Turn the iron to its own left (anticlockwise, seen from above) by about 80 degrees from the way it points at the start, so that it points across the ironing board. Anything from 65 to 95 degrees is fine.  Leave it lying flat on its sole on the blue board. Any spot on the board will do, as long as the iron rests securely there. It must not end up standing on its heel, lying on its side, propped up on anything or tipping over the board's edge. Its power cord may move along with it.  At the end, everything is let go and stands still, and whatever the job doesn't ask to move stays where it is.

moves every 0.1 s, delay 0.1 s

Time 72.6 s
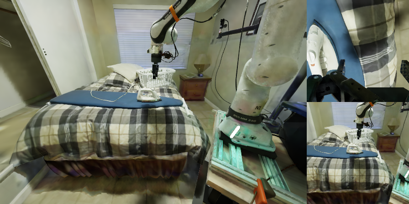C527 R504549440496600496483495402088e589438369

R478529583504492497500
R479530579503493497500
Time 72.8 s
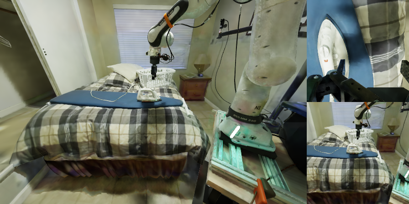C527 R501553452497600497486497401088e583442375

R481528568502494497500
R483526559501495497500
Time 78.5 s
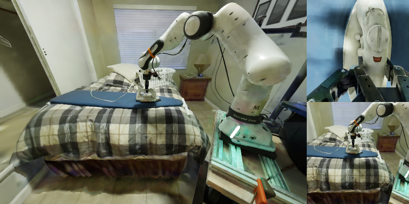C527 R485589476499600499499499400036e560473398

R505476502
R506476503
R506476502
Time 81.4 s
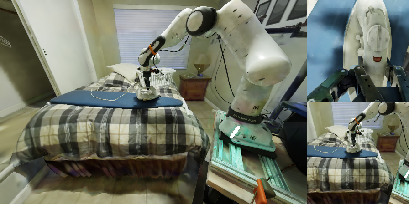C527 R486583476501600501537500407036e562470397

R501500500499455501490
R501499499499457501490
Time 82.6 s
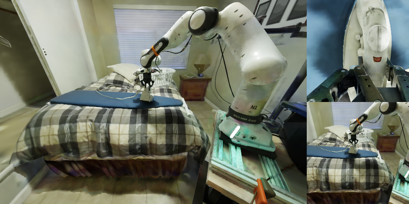C527 R487586476502600501597498476036e566471402

R498514500498495502490
R498511501498496502490
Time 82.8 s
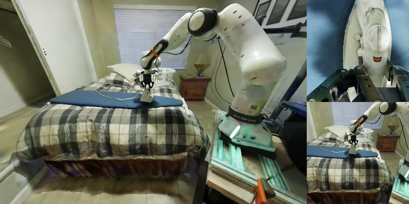C527 R487588476502600501598499478036e566471402

R498508500498496501490
R498508500499497501490
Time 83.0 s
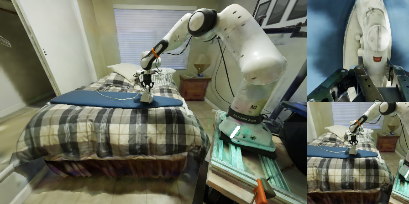C527 R487589476501600501598499478036e566472402

R498508499499497501490
R498508499499497501490
R498508499498497501490
R498508499498497501490
R498507499498497501490
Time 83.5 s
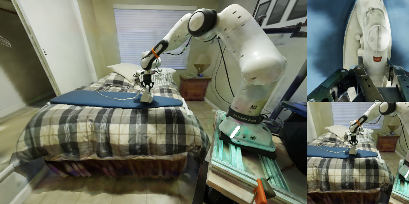C527 R487589476501600501598499479036e566472403

R498507499
R498507499
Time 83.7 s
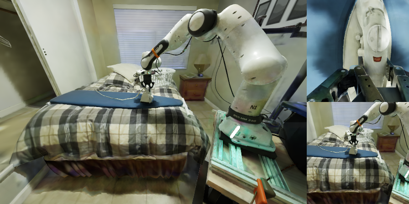C527 R487589476501600501598500480036e567472403

R498507499
R498506498
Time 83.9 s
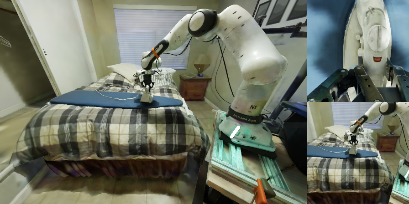C527 R487589476500600500598500481036e567472403

R498506498
R498506498
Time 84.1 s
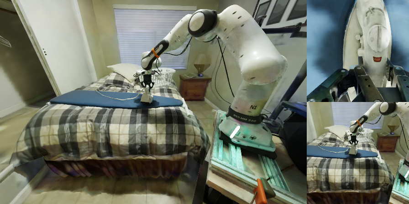C527 R487589477500600500598500481036e567472403

R498506498
R498505498
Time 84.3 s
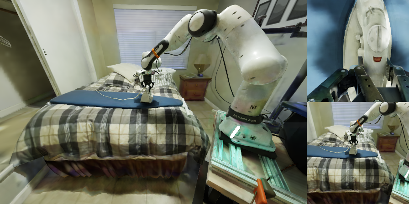C527 R487589477500600500598500482036e567472403

R498505498
R498505498
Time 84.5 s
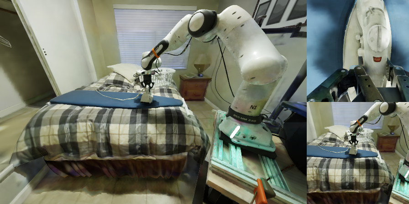C527 R487589477500600500598500482036e567472404

R499505498
R499505498
R499505498
R499505498
R499505498
R499505498500501500540
R499505498500501500540
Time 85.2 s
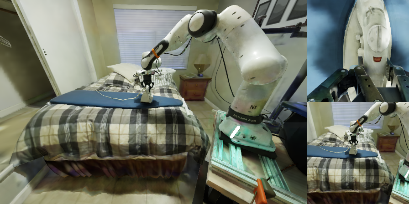C527 R487589477500600500598500482036e567473404

R499505498500501500540
R500502501500501500540
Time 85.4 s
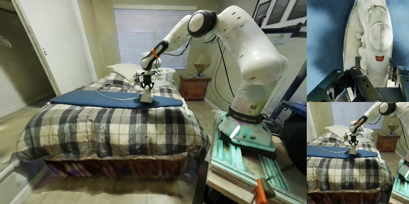C527 R486591475500600499598500482049e566473404

R502497504501501500534
R502493504501501500524
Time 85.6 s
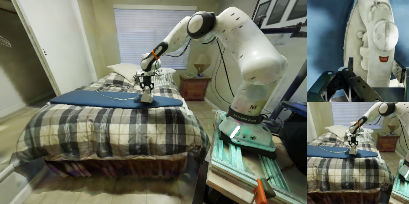C527 R486592475500600499598500482068e566474404

R503493503501501500515
R504495501501501500506
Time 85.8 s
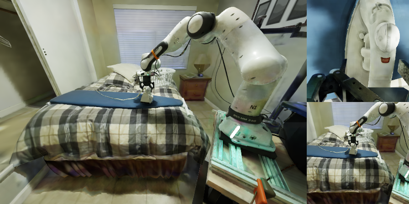C527 R485592476500600499598500482085e566474404

R505496500
R504497498
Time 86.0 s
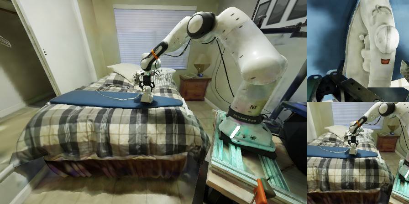C527 R485592477500600500598500482088e566474404

R504497497
R503498496
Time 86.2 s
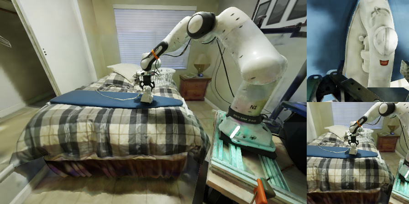C527 R486591477500600500598500482088e566474404

R503499496
R503499497
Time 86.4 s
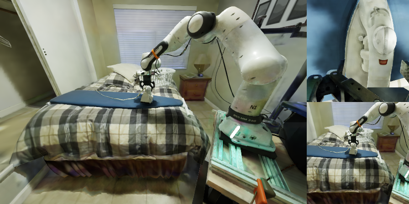C527 R486591477500600500598500482088e566474404

R502500498
R501491499
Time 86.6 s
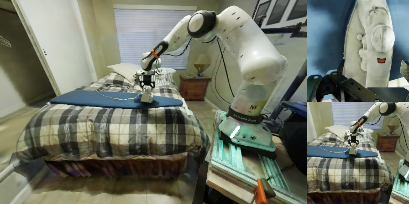C527 R486591476500600500598500482088e567473404

R500483499
R499464502
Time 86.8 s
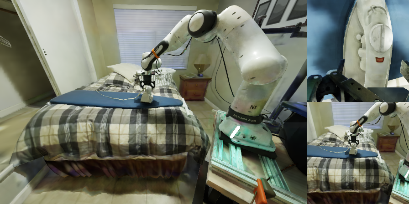C527 R487590476500600500598500482088e567472403

R501448503
R503438507
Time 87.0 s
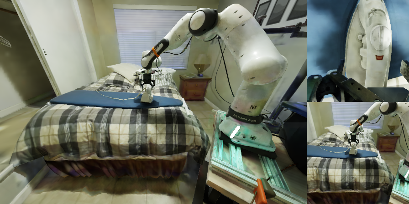C527 R486585477499600502598501482088e568470402

R505435512
R504448514497501499500
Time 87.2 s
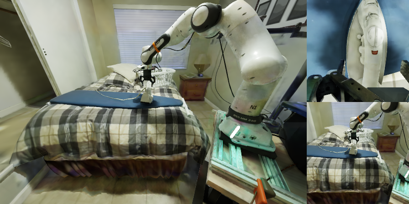C527 R487576479500600503598501481088e569467401

R502463515496500500500
R499483509496499500500
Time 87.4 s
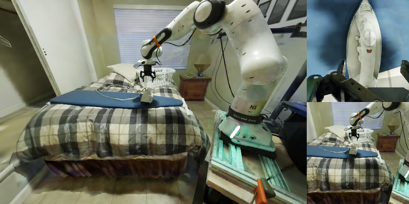C527 R488567481500600504598500480088e571464400

R497496505496498500500
R495502501496498500500
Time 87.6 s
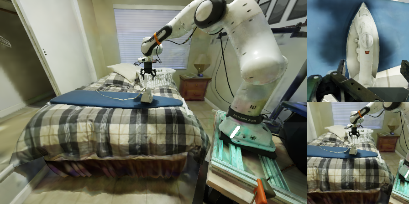C527 R489563483501600504598500479088e571464399

R495503500496498500500
R494503500496498500500
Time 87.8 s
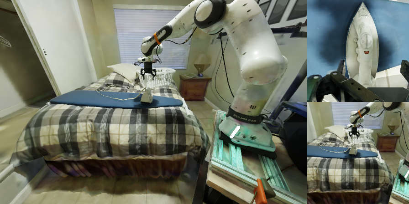C527 R489563483501600503598500479088e571464400

R494503501496498501500
R493502502497498501500
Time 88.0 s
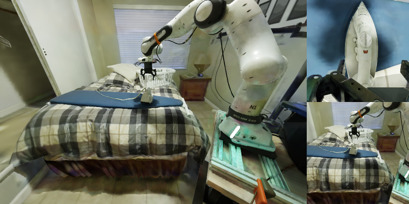C527 R490564482501600502598499479088e571464400

R493501504498498501500
R494499504
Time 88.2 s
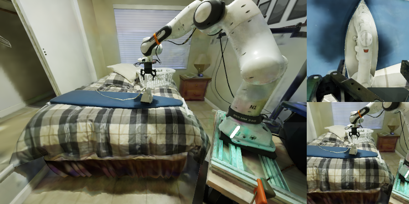C527 R489565482501600500598499481088e571465400

R496498503
R498498502
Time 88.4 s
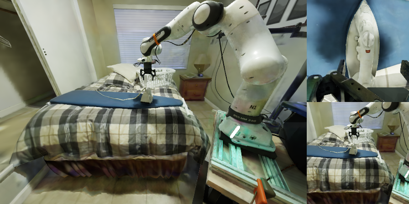C527 R488565482501600500598499481088e570466401

hold
hold
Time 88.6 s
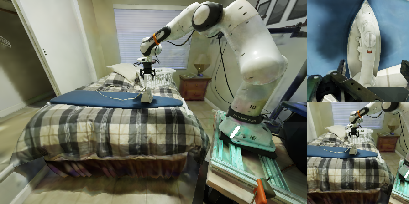C527 R487564483501600500598499481088e570467401

hold
hold
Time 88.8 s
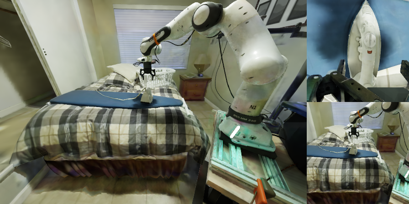C527 R487564483500600500598500481088e570467402

hold
hold
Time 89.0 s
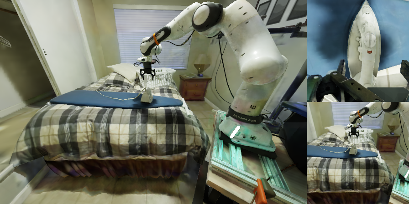C527 R487564483500600500598500481088e570467402

hold
hold
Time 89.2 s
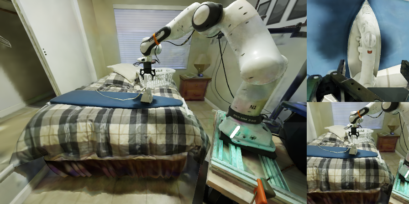C527 R487564483500600500598500481088e570467402

hold
hold
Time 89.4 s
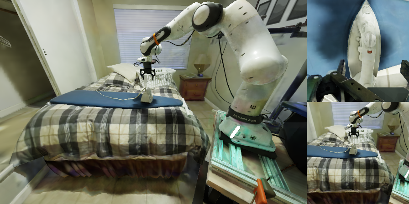C527 R487564483500600500598500481088e570467402

hold
hold
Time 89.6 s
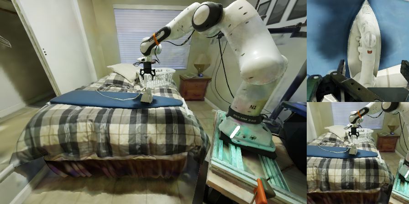C527 R487564483500600500598500481088e570467402

hold
hold
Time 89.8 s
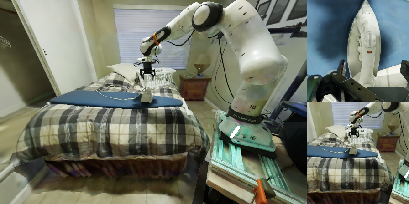C527 R487564483500600500598499481088e570467402

done
